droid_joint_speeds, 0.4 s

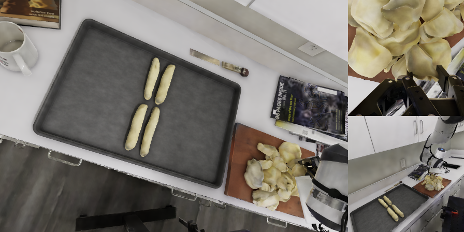R joints -37 24 -5 -129 65 181 -34, 387 -471 109, 30 -33 -89, 93 30 21, 39. Camera 449 200 724, 19 -32 -93, -7 -95 32

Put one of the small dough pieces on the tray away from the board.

[0.33, -0.26, -0.37, -0.22, -0.43, -0.09, 0.41, 1.00]
